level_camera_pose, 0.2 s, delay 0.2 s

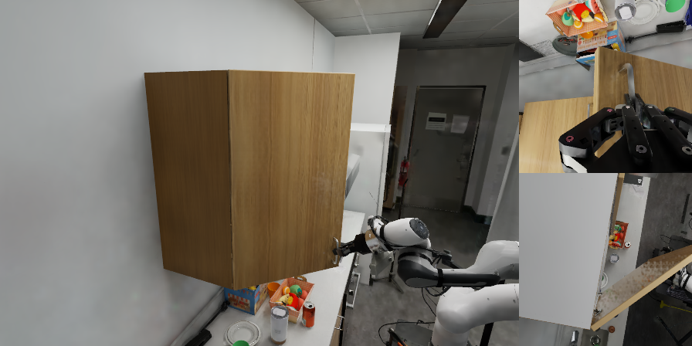R 307 606 1013, -56 59 59, -73 0 -69, 9. Camera 1195, 0 27 96, 100 0 0
R577652503444559559427500431009

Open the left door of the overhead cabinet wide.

R580652482451557565420500440000
